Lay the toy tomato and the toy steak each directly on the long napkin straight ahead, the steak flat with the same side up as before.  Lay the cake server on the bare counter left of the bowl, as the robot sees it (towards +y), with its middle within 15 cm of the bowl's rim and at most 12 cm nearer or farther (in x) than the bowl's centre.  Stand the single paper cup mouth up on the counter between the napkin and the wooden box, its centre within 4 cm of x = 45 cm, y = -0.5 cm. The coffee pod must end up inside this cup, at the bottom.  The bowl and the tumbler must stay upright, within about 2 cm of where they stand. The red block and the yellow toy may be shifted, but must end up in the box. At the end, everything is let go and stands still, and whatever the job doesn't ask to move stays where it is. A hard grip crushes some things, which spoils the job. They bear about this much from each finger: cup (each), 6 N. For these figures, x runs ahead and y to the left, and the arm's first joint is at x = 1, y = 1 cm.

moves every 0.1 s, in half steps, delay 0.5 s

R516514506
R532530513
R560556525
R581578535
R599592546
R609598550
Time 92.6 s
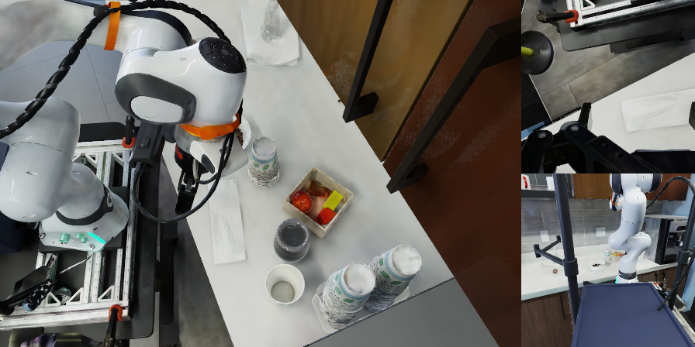C563 R462687334470594481506522597088e365596351

R621594552502502502500
R629588550504502502500
R637578548508500500500
R643570547512500498500
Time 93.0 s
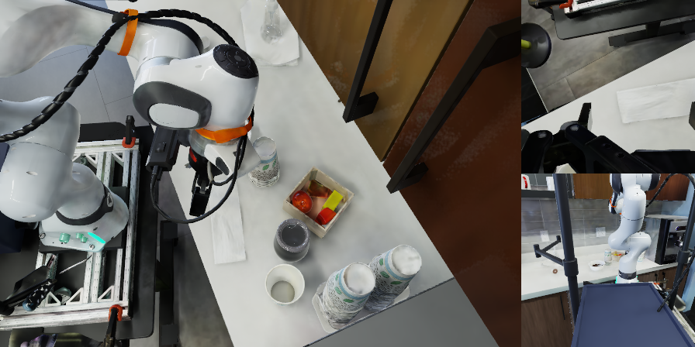C563 R469694336472594480505522597088e373594351

R651558545514496494500
R655548543518494492500
R657538541520490490500
R659532537522488490500
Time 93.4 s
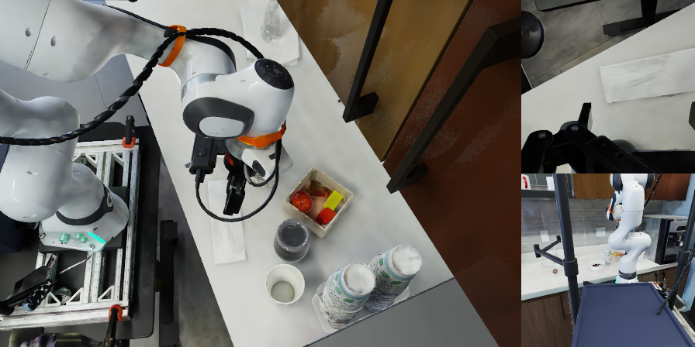C563 R484708342473594480503521598088e394591350

R655526533522486490500
R652526529522486490500
R626522522520488492500
R604518516516490492500
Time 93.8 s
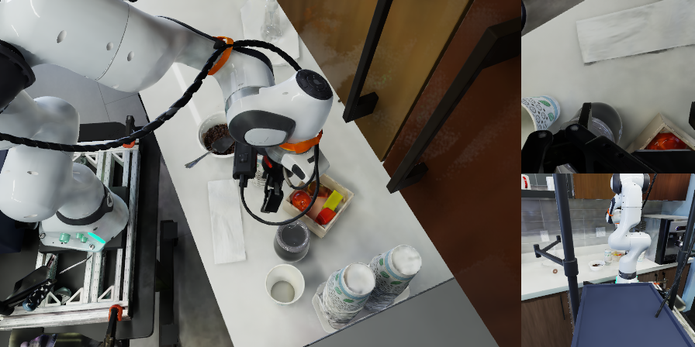C563 R502716347476596485502516599088e412593350

R568510507510494496500
R542504505508496498500
R524498504506498498500
R514494502
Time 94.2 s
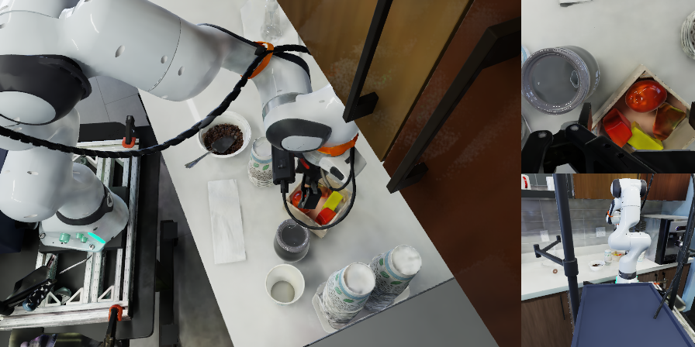C563 R524721353483598494496506600088e429599349

R510494502
R510494502
R508496502
R506498500
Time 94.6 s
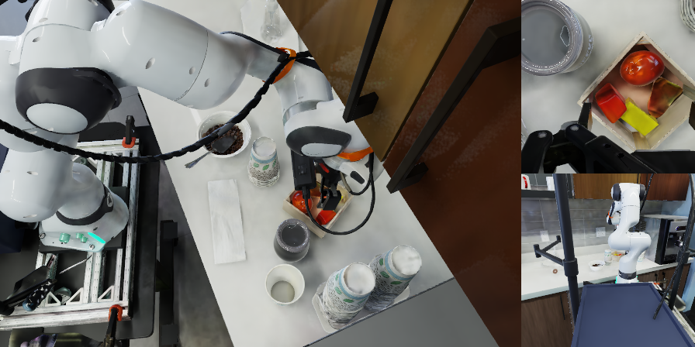C563 R533724354485599497494502600088e436603349

hold
hold
hold
hold
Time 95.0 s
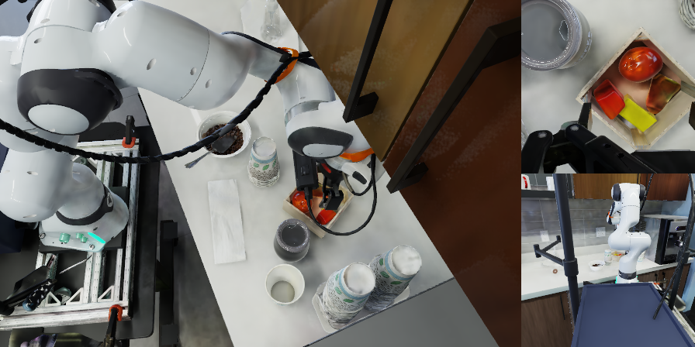C563 R535723354486599498494501600088e437603349

hold
hold
hold
R496504502496514502475
